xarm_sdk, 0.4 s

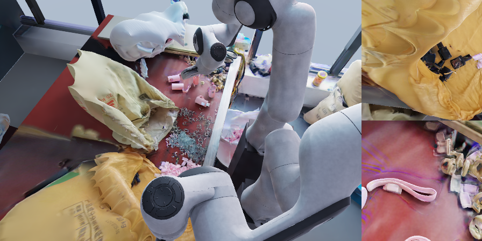R 341 -402 88, 30 -39 -87, -80 -60 -1, 11. L 298 361 312, 0 -1 -100, 2 -100 1, 78. Camera 248 471 1002, 11 -53 -84, -98 -20 0
right.set_servo_cartesian([341.0, -402.4, 87.7, -179.4, -29.4, -53.3])
right.set_gripper_position(121)
left.set_servo_cartesian([298.5, 360.8, 311.9, 179.6, 0.1, 0.9])
left.set_gripper_position(850)

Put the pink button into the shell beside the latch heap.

right.set_servo_cartesian([345.6, -406.0, 78.3, -180.2, -28.8, -53.3])
right.set_gripper_position(60)
